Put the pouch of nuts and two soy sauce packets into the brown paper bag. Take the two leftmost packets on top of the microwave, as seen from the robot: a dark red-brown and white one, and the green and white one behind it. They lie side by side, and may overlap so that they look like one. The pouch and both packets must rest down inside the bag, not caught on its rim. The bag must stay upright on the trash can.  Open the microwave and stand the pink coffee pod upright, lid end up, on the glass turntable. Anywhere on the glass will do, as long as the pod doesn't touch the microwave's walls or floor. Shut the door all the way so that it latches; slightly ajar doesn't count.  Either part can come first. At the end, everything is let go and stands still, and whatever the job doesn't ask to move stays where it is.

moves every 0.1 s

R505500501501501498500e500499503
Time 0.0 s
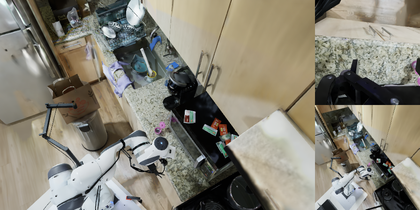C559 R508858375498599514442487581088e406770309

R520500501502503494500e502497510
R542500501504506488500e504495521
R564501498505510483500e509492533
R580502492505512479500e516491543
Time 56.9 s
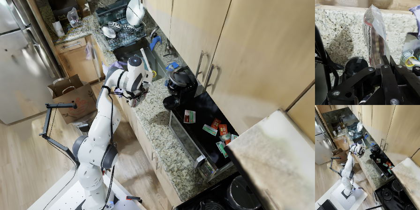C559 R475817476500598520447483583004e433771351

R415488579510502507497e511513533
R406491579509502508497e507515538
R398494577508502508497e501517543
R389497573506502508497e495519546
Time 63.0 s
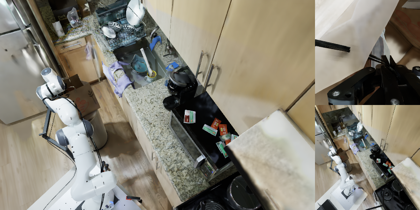C559 R328899514503599511525489596004e384829400

R497506497498504501509
R499504497498502500508
R499505496
R503485497499495499500
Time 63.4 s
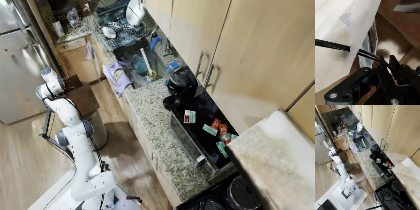C559 R327898515502599512527488596013e384830400

R506464498501490498500
R509443499502484497500
R512429498503481496500
R516423497504480494500
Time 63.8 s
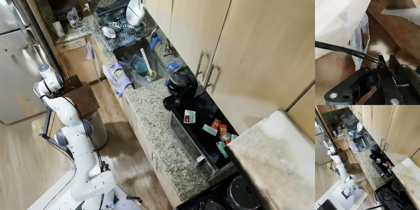C559 R327883517501598518515482597013e385825399

R518425496505481494500
R520429495506482494500
R521433494506484493500
R521434494507484493500
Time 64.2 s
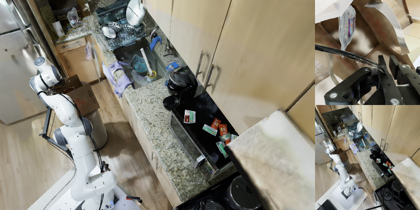C559 R331859519502596527500473596013e387814396

R520434494508485494500
R519435495509485494500
R518435496510485495500
R517435496510484495500
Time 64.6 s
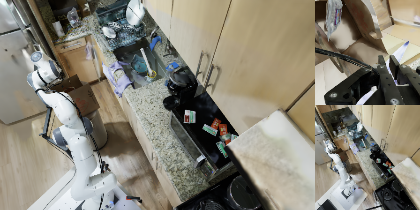C559 R336837521501592539487462592013e391804392

R517436496510484494500
R517436496510484494540
R516436497510485494540
R511458496506488495540
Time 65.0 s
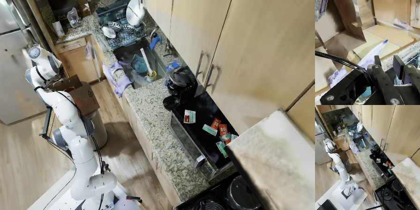C559 R340816522498587549475452584030e394797388

R507479495503492496540
R502497496501494497540
R501506497499496497540
R501507498499496498536
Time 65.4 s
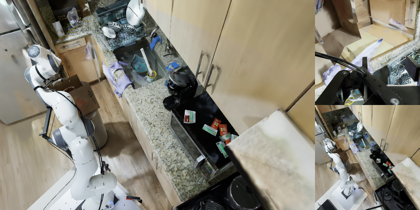C559 R341812522498586551472451582066e395796386

R501506498499496498527
R501504498500497498518
R502502498500498499509
R501500497
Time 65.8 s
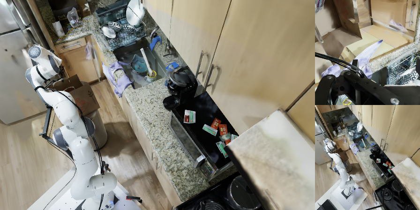C559 R341814522498586551469451582088e396795386

R501498497
R501498497
R501499499
R500500500
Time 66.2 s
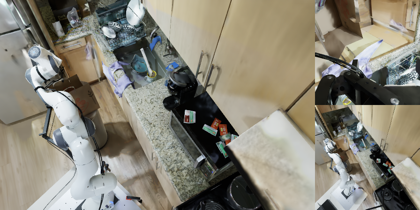C559 R341813521498586551468451581088e396794385

hold
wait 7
R501500502e499502502
R506501503500500500500e501502502
R513501504499499499500e504501502
